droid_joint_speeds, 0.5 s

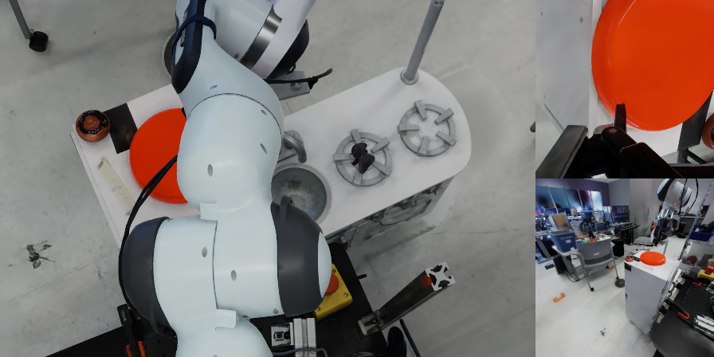R joints -5 34 -19 -95 39 104 -52, 605 -108 86, -8 53 -84, -18 82 54, 67. Camera 64 -32 1308, 30 -11 -95, -34 -94 0

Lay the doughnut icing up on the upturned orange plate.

[0.35, -0.08, 0.01, -0.12, -0.27, 0.37, 0.17, 0.12]
